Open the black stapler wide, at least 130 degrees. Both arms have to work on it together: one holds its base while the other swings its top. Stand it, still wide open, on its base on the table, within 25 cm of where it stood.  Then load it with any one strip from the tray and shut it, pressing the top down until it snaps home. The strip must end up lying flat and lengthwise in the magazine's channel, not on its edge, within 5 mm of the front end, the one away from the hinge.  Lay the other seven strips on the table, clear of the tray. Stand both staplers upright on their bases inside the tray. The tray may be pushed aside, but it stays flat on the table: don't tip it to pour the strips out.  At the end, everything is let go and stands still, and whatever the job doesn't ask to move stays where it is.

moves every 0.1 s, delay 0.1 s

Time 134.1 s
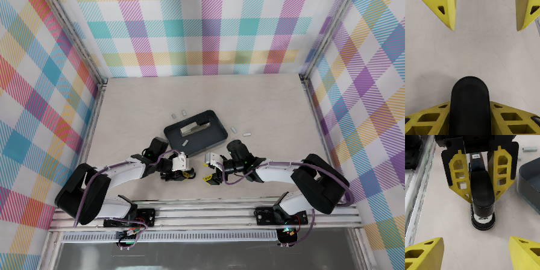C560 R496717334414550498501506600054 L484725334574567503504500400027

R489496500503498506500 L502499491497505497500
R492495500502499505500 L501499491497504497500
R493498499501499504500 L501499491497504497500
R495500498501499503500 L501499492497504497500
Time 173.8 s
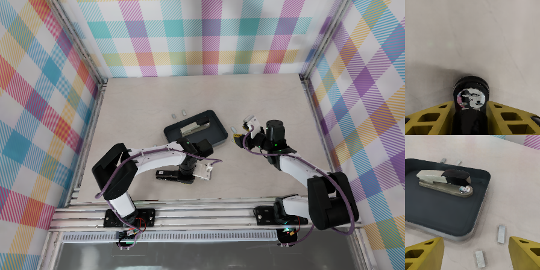C560 R537703375437546562571503570054 L482729330491600500490499400026

L504474500500501495490
L504470500500501495490
L504471501500501495490
L505472503501501494490
L505474503502501495490
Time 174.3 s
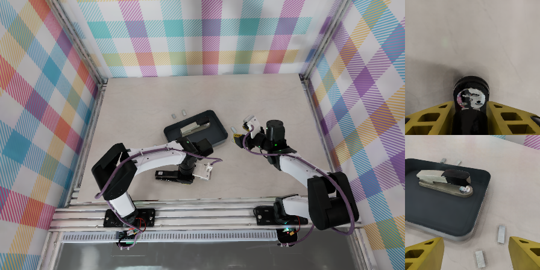C560 R537703375437546562571503570054 L482728329491600498491497400026

L505476503502501495490
L506476503502501495490
L506476503502501494490
L505479503502501495490
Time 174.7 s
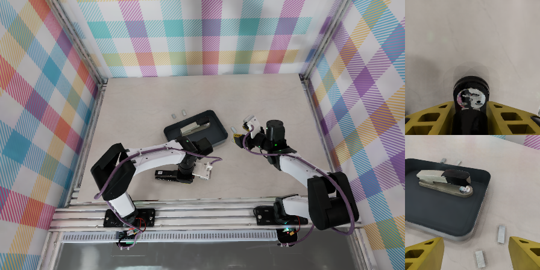C560 R537703375437546562571503570054 L482726329492600498491497400026

L502488501501501497490
L500497499
L499502499
L500502500
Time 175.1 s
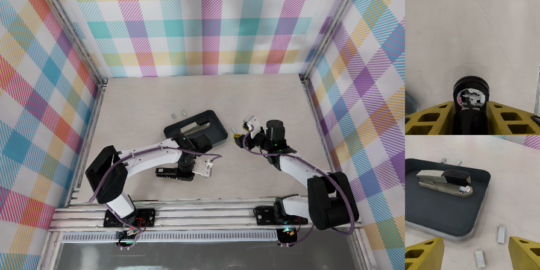C560 R537703375437546562571503570054 L483721330496600500490499401026

L501502501
L501502501
L501502501
L501502501
L501502501
L501502501
L501502501
L501502501
L501494501501500499490
L501486501502500498490
L502472501505499492490
L501459501509498487490
